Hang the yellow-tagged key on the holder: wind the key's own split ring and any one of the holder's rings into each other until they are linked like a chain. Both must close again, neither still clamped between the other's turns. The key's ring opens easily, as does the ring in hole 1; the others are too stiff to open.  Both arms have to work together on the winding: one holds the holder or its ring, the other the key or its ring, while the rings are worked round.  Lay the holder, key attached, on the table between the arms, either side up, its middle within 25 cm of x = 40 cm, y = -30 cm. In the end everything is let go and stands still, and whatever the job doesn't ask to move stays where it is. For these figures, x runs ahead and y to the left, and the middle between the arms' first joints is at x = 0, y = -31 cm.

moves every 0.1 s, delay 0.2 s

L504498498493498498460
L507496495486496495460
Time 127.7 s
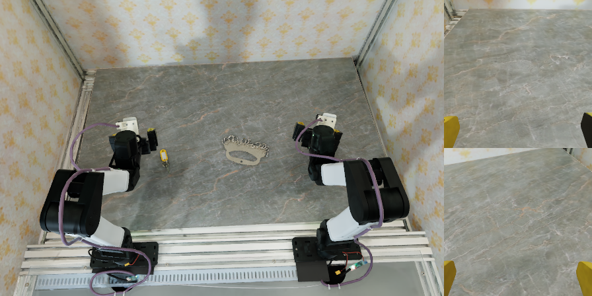C561 R575726398519542589597505477093 L420727395485544588599504515083

L510490495481493493460
L512483495481491491460
L511490489478490492470
L508501482474489492490
L508504479472489492500
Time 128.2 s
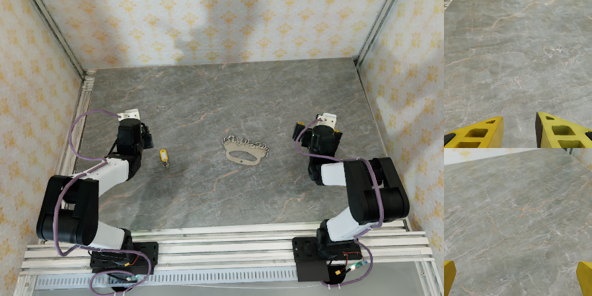C561 R575727398519542589597505477093 L424722396486560579598499519014

L508504479472489493500
L510508479471490493500
L512513476470491492500
L513514475470491492500
L514513475470491491500
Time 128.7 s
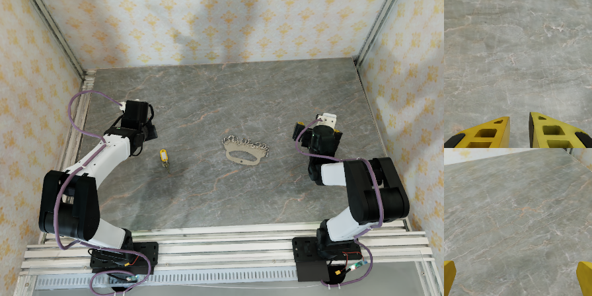C561 R575727398519542589597505477093 L429721393486583554595496532013

L515512476471491491500
L515511475471491491500
L515511475471491491500
L515511475470492491500
L514511474470492491500
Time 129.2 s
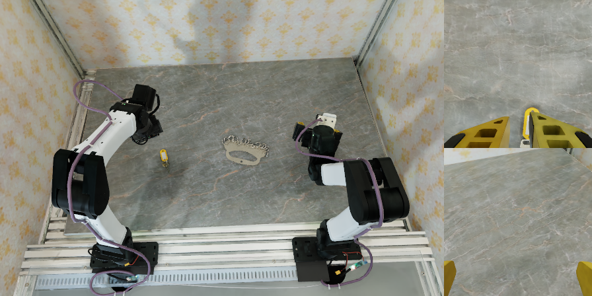C561 R575727398519542589597505477093 L434724390493596526591496542013

L513511474470491491500
L512511472469491492500
L511510473469491492500
L506506475476492494500
L503505475477492495500
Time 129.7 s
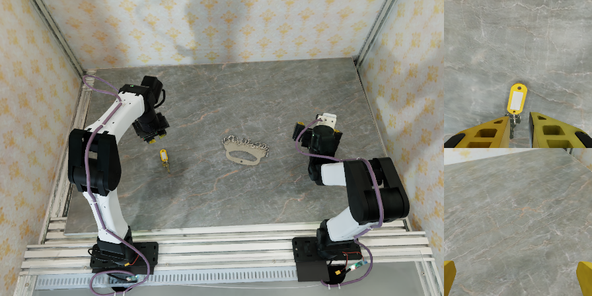C561 R575727398519542589597505477093 L441729388502600498587499548013

L502503476478492495500
L503503480478493495500
L503505480477493495500
L503504478477493495500
L504503478477493495500
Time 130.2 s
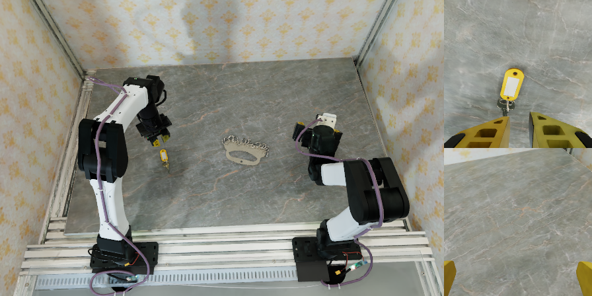C561 R575727398519542589597505477093 L442732386509598483585502553013

L502500478479494496500
L501497480483495497500
L499495481486496499500
L498495482489496500500
L497495484490496500500
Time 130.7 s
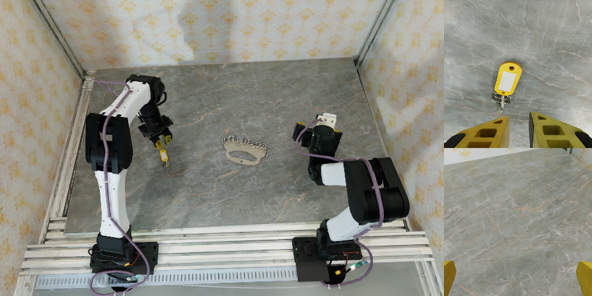C561 R575727398519542589597505477093 L444734384515595471583504555013

L497496484490497500500
L497497486491497500500
L498498488492498501500
L498498491494499501500
L499498494497500501500
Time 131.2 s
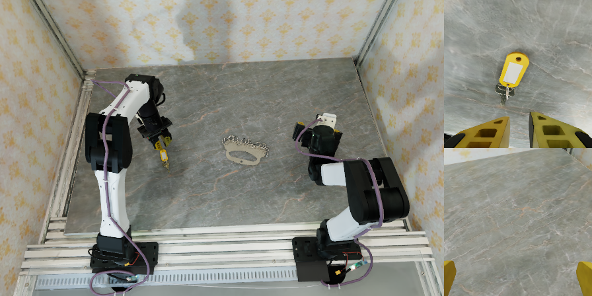C561 R575727398519542589597505477093 L444733382516592465581508558013

L499498497
hold
hold
hold
hold
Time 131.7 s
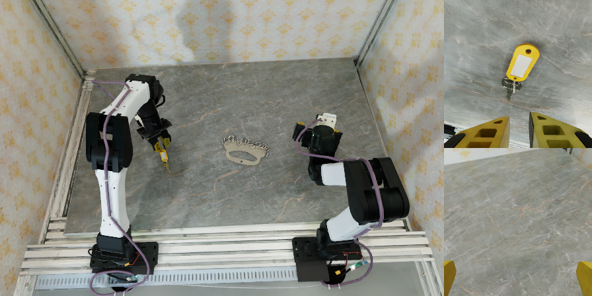C561 R575727398519542589597505477093 L444733380516591463581510557013

L499505498501502500500
L499511495501503500500
L499511495500503500500
L499512497502504500500
L500511501504505499500
L499513499504505499500
L499510501504505499500
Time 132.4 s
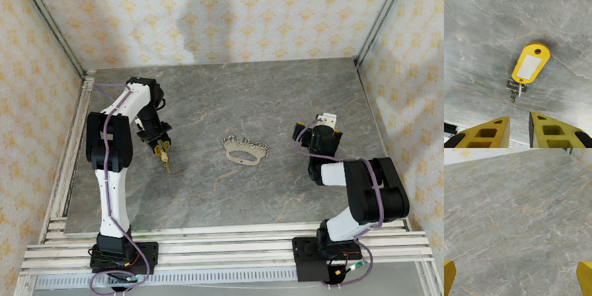C561 R575727398519542589597505477093 L443736377515590459581512557013

L500509502505505499500
L501508503505505500500
L501510501505504500500
L502509501505504500500
L501507501505504500500
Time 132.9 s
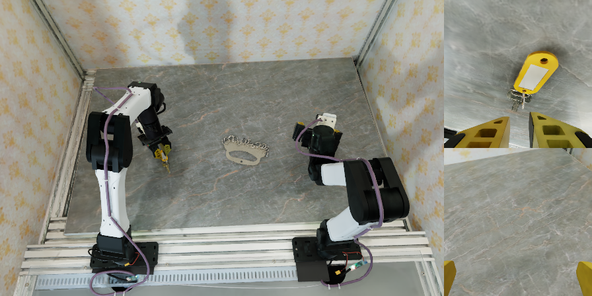C561 R575727398519542589597505477093 L443739376515590459582512556013

L501503504505504500500
L501501504505504500500
L501500504505504500500
L501500504505504500500
L501500504505504500500
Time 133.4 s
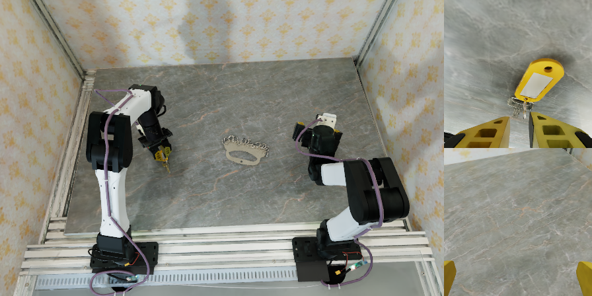C561 R575727398519542589597505477093 L443741376515590459582512556013

L500500503504503500500
L501498502503503500500
L501496502503502500500
L501495501
L500496501
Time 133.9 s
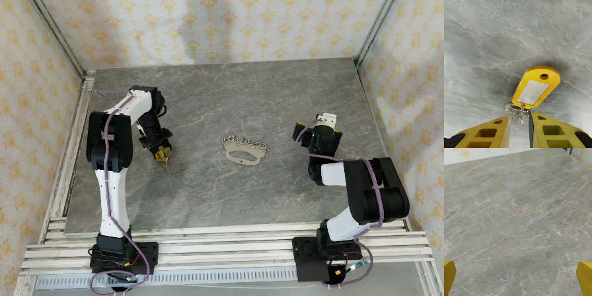C561 R575727398519542589597505477093 L443741377515591461584510554013

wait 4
L500503499
L500504499
L501505498
L501506498
L501507498
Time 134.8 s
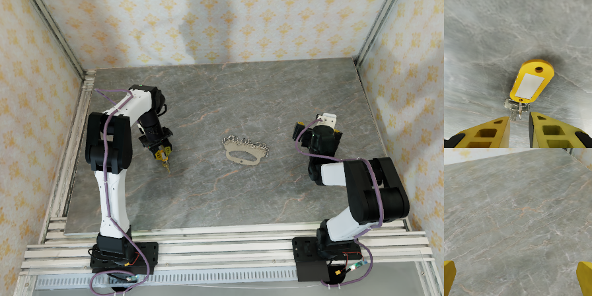C561 R575727398519542589597505477093 L443741377514592463584509554013

L502507499
L502506499500500500495
L502504500500500500495
L502503500499499500495
L501503500499499500495
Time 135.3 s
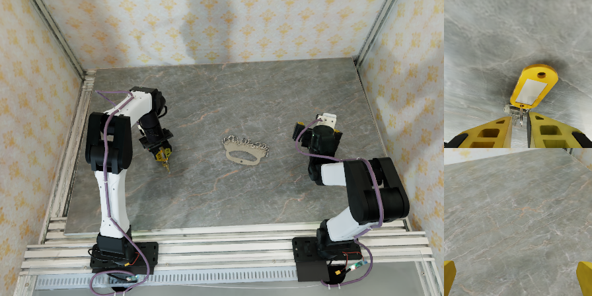C561 R575727398519542589597505477093 L443742376514592463584509554007

L501502500499499500495
L501502500
L501502500
L501502500
L500502500499500500508
L500502500
L500502500
L500502500
L500502500
L500502500
L500502500
L500502500
L500502499
L500502499
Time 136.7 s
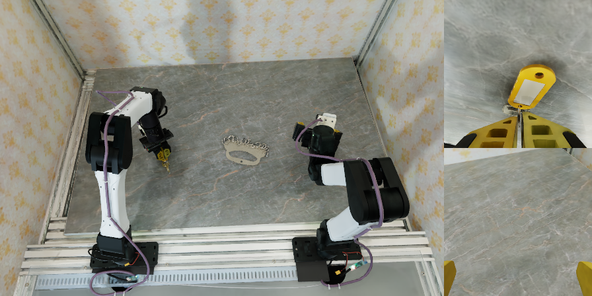C561 R575727398519542589597505477093 L443742377514592463584509554002

L500502499
L500502499
L500502499
L499503504505500503505
L498505508511499506500
L498505508511499506500
L498504509514500507500
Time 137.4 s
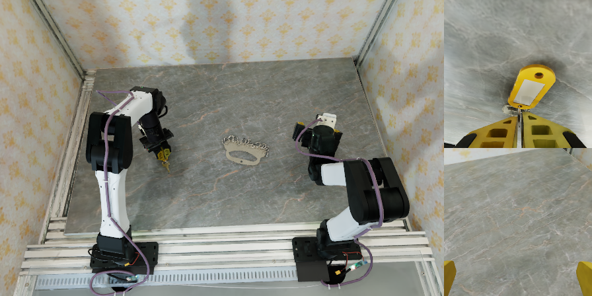C561 R575727398519542589597505477093 L444742376514592463584509554001

L497504511515500508500
L496504512517501508500
L496503512518501509500
L496503512519501509500
L496503513519500509500
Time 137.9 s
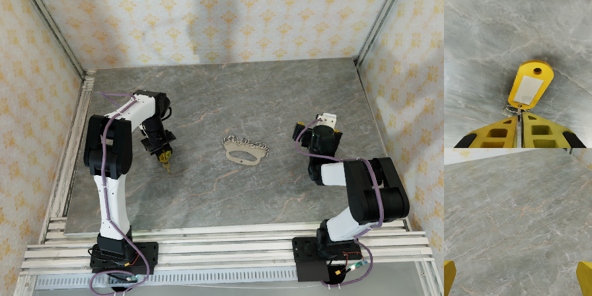C561 R575727398519542589597505477093 L444742376507596472584510554001

L495502513519500509500
L495502514519500509500
L495501514519500508500
L495501515519500508500
L494501514519499508500
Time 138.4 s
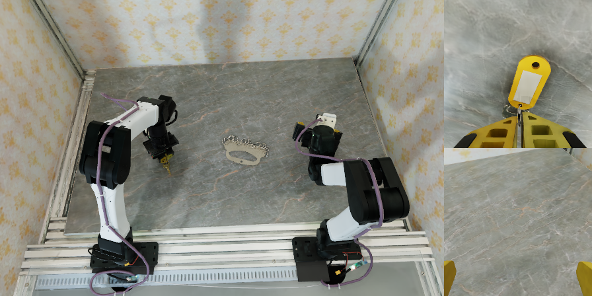C561 R575727398519542589597505477093 L444742375497599485584511553001

L494500514520499509500
L494500511517499507500
L495501508514499506500
L496501505511500504500
L496501504509500503500
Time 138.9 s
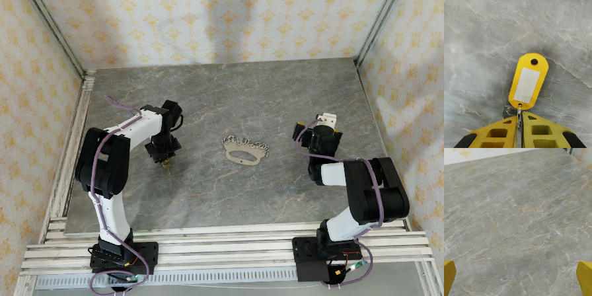C561 R575727398519542589597505477093 L444742375489599498584510553001

L496501504507499502500
L497501505506499501500
L496501505506499501500
L496501504505498501500
L496501504505498501500
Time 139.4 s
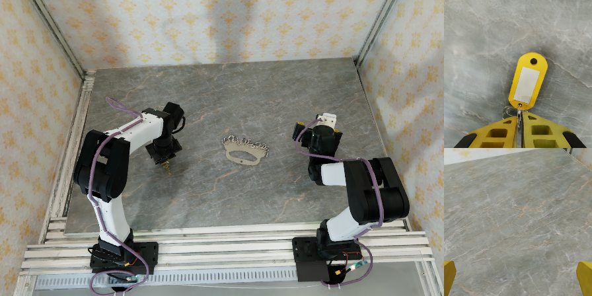C561 R575727398519542589597505477093 L444742375486599502585511552001

L496501504505498501500
L497501504505499500500
L497501503504499500500
L498501503504499500500
L497501502503499500500
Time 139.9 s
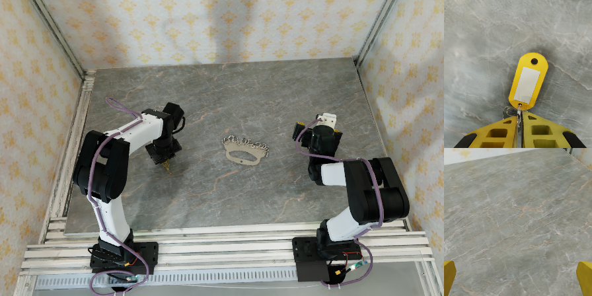C561 R575727398519542589597505477093 L444742375486599503584510553001

L498501502503499500500
L498501502503499500500
L498501502503499500500
L498501502503499500500
L498501502503499500500
L498501502503499500500
L498501502503499500500
L498501502503499500514
L498501502503499500511
L498500503503499500506
L499496505503499500500
L499495505503499500500
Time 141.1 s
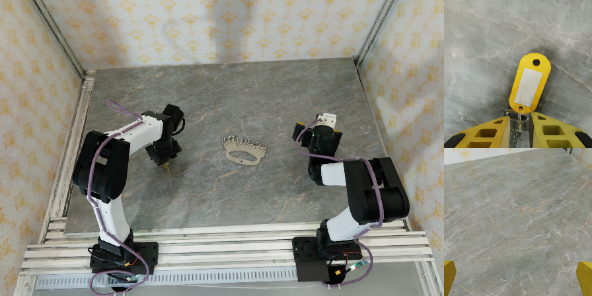C561 R575727398519542589597505477093 L444744375486599504584510553013

L499495504
L500495503
L500495502
L500495502
L500495502
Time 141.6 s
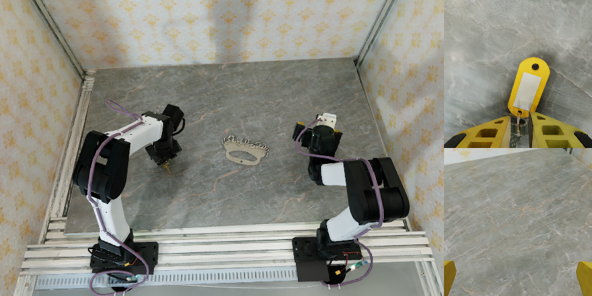C561 R575727398519542589597505477093 L444743376486599506584509554013

L501495502
L501496501
L501496501
L501496501
L500498501
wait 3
L500497499
L499494497498501501500
L501493492496501499500
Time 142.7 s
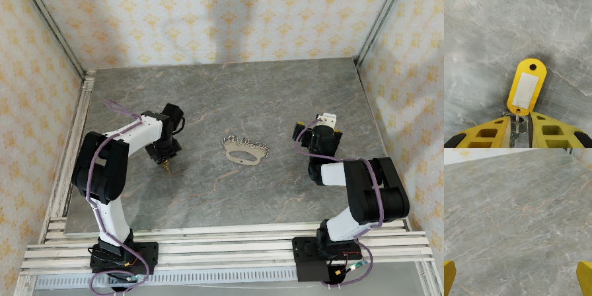C561 R575727398519542589597505477093 L444742376486599507584508554013

L502492488494502498500
L501494489491502496500
L502497491488501494500
L502499493486501492500
L499504492483501492500
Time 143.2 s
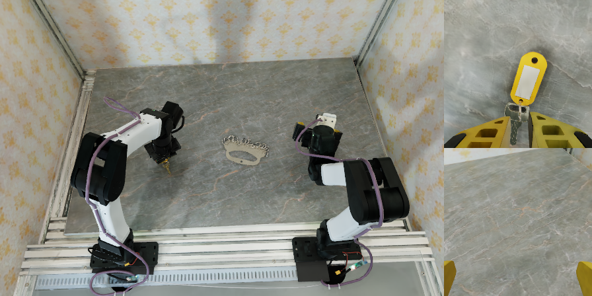C561 R575727398519542589597505477093 L445737376489599504584507554013

L498511488480501492500
L499515485478502492500
L500515484478502492500
L501512485478502491500
L501511486479501491500
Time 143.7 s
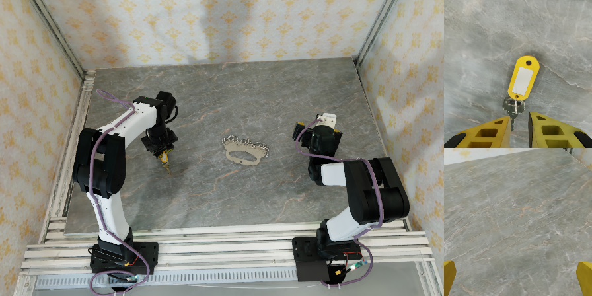C561 R575727398519542589597505477093 L444736378497600491584507554013

L501511485479501490500
L501511484478501490500
L501511484478501490500
L501512487481500492500
L501512489484500493500
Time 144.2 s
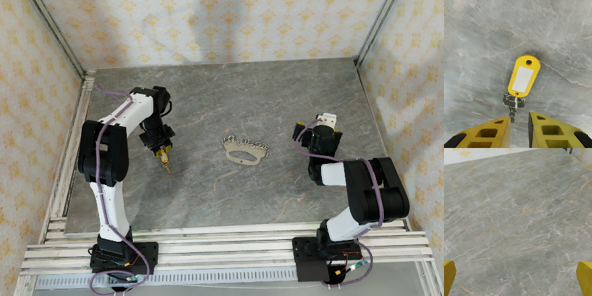C561 R575727398519542589597505477093 L443736379505598479584507553013

L501512491487500494500
L501513493488500495500
L500514493489500495500
L500515489489500496500
L500516484489500496500
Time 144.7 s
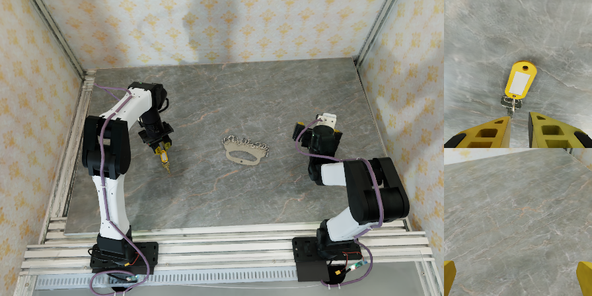C561 R575727398519542589597505477093 L443736381509596474584507553013

L501515484489500497500
L501515484489500497500
L501515484489500497500
L501515484489500497500
L501515484489500497500
L500513485490500497500
L500508488493500498500
